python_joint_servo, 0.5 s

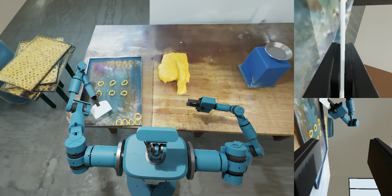R joints 128 -49 61 106 124 -52 34, 399 -232 234, 14 99 0, 0 0 100, 40. L joints -146 -68 116 -53 -86 138 23, 417 437 119, -70 -45 -55, -47 -28 83, 3. Camera -148 23 1215, 50 3 -86, 4 -100 -1
right.servo_j([2.237, -0.858, 1.064, 1.845, 2.157, -0.904, 0.592])
right.gripper.move(0.040)
left.servo_j([-2.540, -1.192, 2.023, -0.928, -1.508, 2.413, 0.399])
left.gripper.move(0.003)

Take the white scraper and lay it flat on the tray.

right.servo_j([2.236, -0.865, 1.062, 1.846, 2.156, -0.900, 0.591])
right.gripper.move(0.039)
left.servo_j([-2.517, -1.145, 2.148, -0.812, -1.412, 2.324, 0.653])
left.gripper.move(0.000)
